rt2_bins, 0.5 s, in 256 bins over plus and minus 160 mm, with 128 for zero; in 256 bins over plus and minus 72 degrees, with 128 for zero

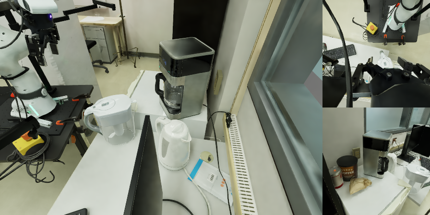R 285 -164 387, -18 1 -98, -2 100 1, 87. Camera 669 -717 645, 1 75 -66, 100 -1 0

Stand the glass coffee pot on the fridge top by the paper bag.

0 185 141 108 145 139 89 34
